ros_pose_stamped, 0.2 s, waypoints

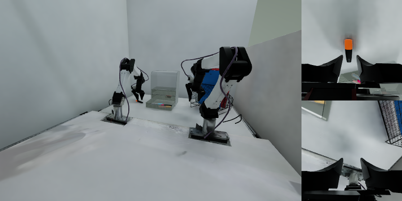R 194 -210 153, 42 19 -89, 42 -91 0, 59. L 420 336 36, 9 20 -98, 90 -43 0, 46. Camera -700 -224 399, 89 34 -29, 36 -93 0
right_pose: {position: {x: 0.1939, y: -0.2104, z: 0.1528}, orientation: {x: -0.949, y: -0.208, z: -0.232, w: 0.049}}
right_gripper: {position: 0.0592}
left_pose: {position: {x: 0.4196, y: 0.3358, z: 0.0357}, orientation: {x: -0.841, y: -0.530, z: -0.094, w: 0.061}}
left_gripper: {position: 0.0460}

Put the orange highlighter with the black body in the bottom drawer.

right_pose: {position: {x: 0.1938, y: -0.2105, z: 0.1528}, orientation: {x: -0.949, y: -0.208, z: -0.232, w: 0.050}}
right_gripper: {position: 0.0596}
left_pose: {position: {x: 0.4177, y: 0.3394, z: 0.0168}, orientation: {x: -0.846, y: -0.522, z: -0.088, w: 0.063}}
